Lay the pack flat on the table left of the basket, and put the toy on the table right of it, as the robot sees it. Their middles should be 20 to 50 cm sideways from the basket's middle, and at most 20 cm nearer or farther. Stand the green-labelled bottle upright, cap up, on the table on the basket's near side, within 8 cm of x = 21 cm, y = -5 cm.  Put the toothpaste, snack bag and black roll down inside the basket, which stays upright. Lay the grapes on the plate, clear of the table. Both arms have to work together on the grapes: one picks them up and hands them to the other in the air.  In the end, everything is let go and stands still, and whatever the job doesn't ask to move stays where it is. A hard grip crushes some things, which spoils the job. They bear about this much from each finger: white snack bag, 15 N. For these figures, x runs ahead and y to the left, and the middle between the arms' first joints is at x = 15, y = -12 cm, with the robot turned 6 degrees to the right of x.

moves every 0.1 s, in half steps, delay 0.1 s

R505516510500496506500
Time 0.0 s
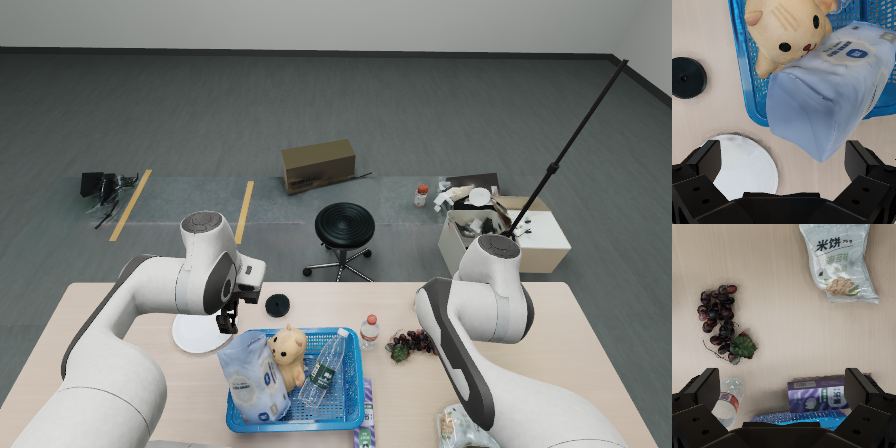C546 R571699349499600498491498400085e561614234 L446698362502600501492501400085e436614244

R509534521500492511500
R514552535500490517500
R515558540499490519500
R515556540498488521500
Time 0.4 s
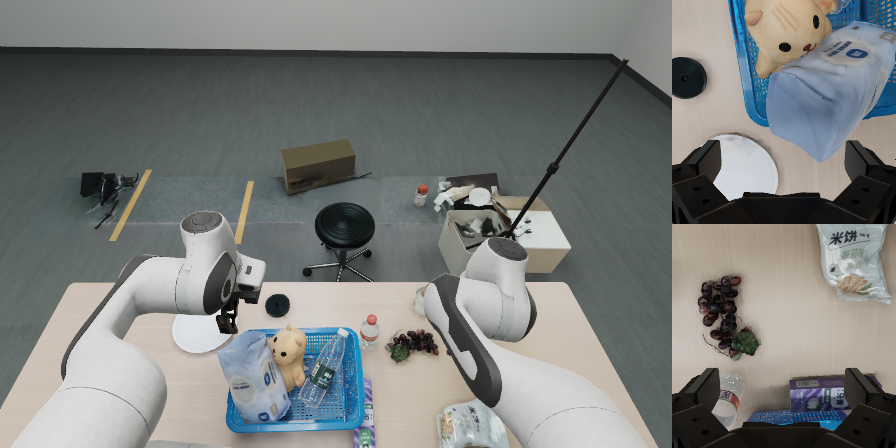C546 R574708354488599497498497400085e564610242 L446698362502600501492501400085e436614244

R516554541500488522500
R515554540500488522500
R515554540501488520500
R515554540499488519500
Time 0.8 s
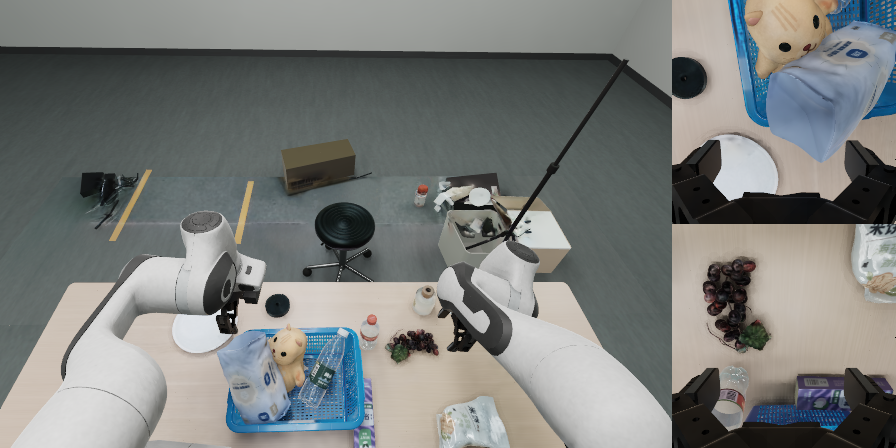C546 R577720361474596495507497400085e568607260 L446698362502600501492501400085e436614244

R514554542499488519500
R516556541498488521500
R516556541500488522500
R515554540501490520500
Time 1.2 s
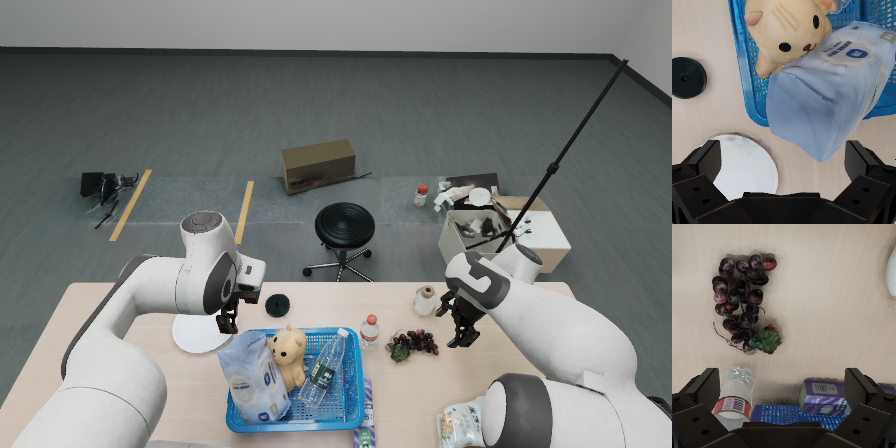C546 R581732369461592491516498401085e570608280 L446698362502600501492501400085e436614244

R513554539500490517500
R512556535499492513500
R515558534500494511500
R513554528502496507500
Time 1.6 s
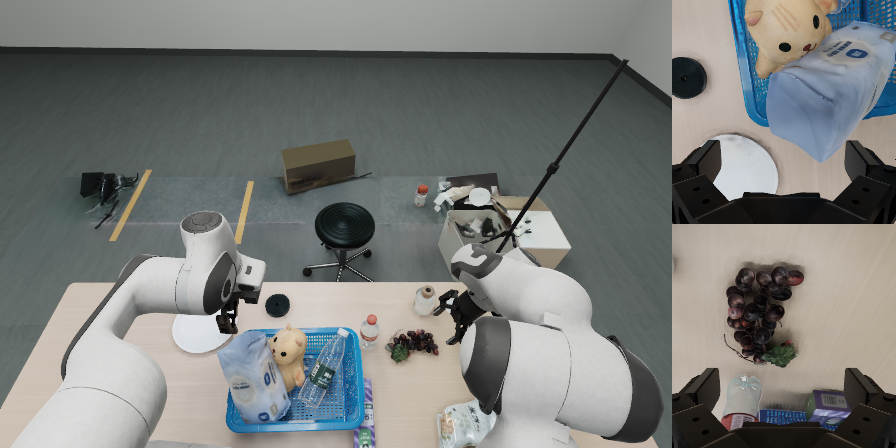C546 R584744376453588489522499402085e571613299 L446698362502600501492501400085e436614244

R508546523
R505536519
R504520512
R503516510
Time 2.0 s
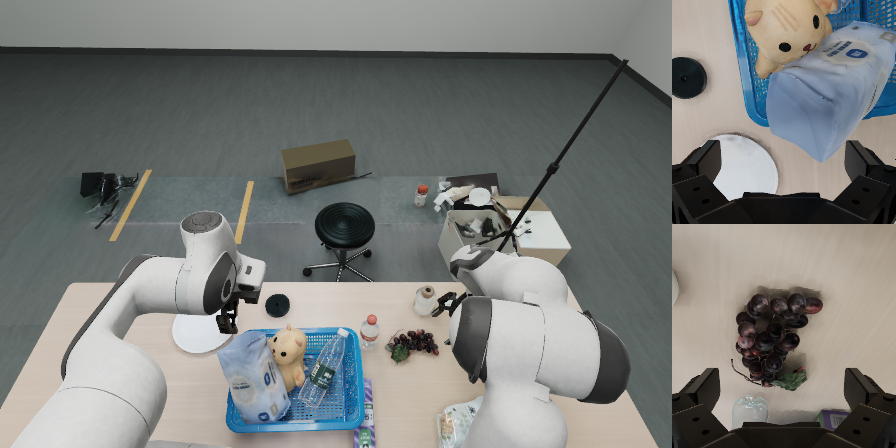C546 R585752379452587488523500403085e571617308 L446698362502600501492501400085e436614244

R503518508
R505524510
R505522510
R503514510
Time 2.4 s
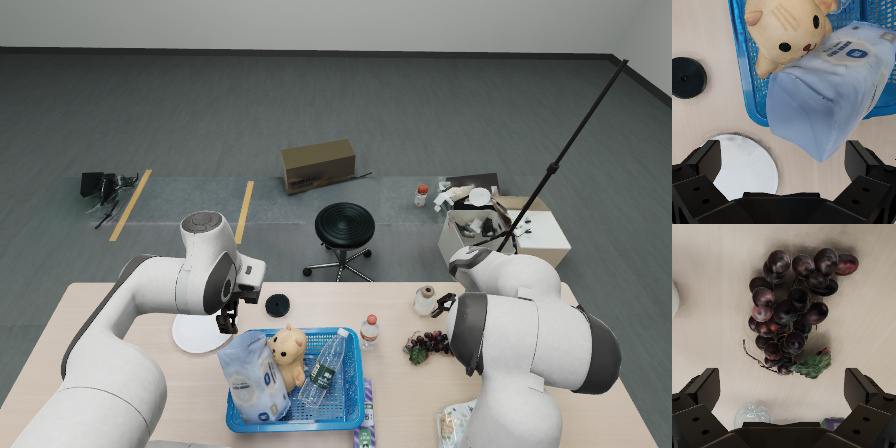C546 R586755380452587488523500403085e572619311 L446698362502600501492501400085e436614244

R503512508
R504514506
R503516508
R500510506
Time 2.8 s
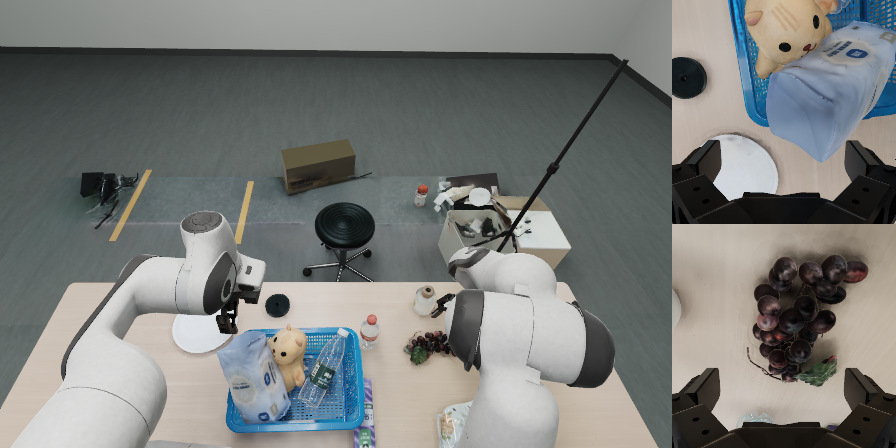C546 R586757381452587489523500403085e572621313 L446698362502600501492501400085e436614244

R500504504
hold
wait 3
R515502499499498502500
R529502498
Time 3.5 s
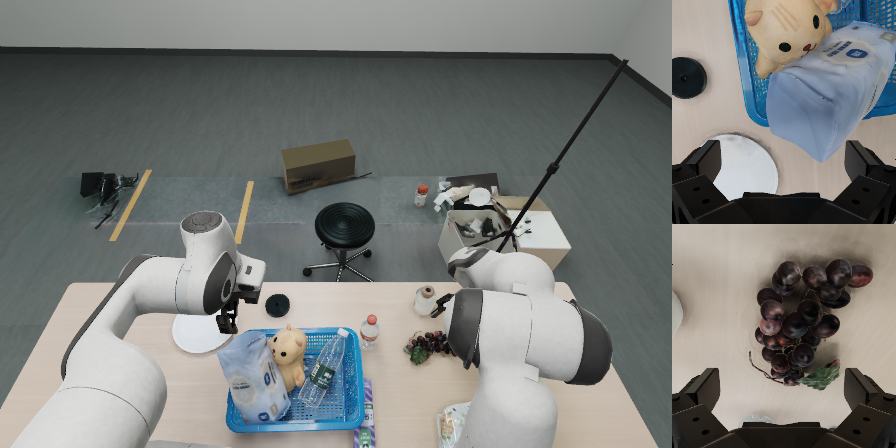C546 R587758382452587489523500403085e573622314 L446698362502600501492501400085e436614244

R542500497
R540498496500496500500
R529498496
R516500498
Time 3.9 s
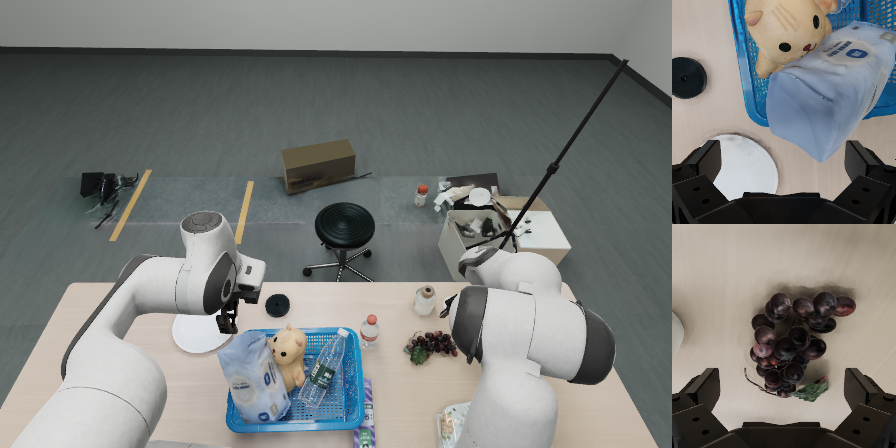C546 R594758382452587488525501403085e575623316 L446698362502600501492501400085e436614244

R514500497
R516500498
R519500496
R517500496498498499500
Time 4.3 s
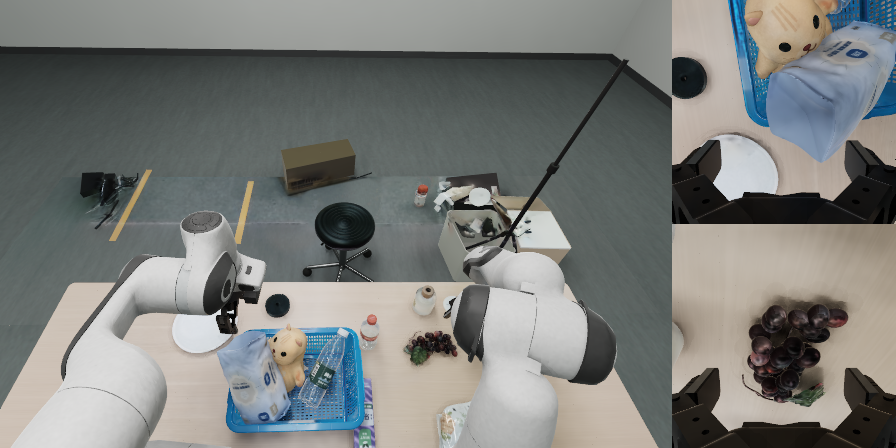C546 R598758381452587488525501403085e576623316 L446698362502600501492501400085e436614244

R514500497
R515498499
R513500499497498501500
R508500497
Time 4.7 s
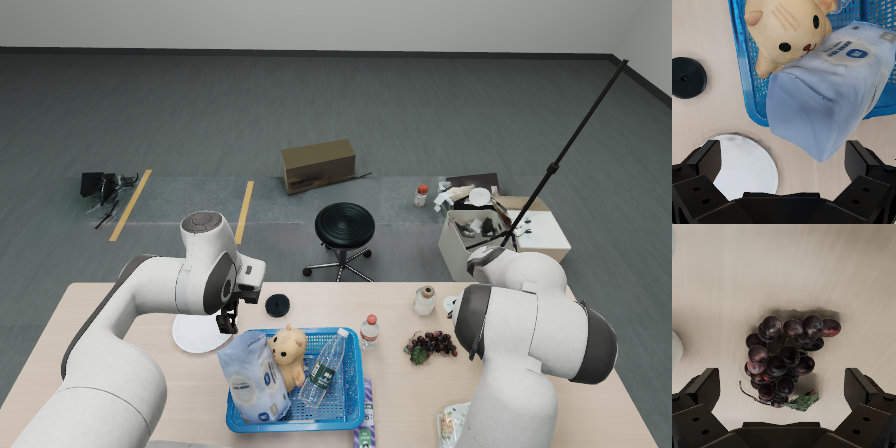C546 R600758381452587487526500403085e576624317 L446698362502600501492501400085e436614244

hold
hold
hold
R491514496
R482530495
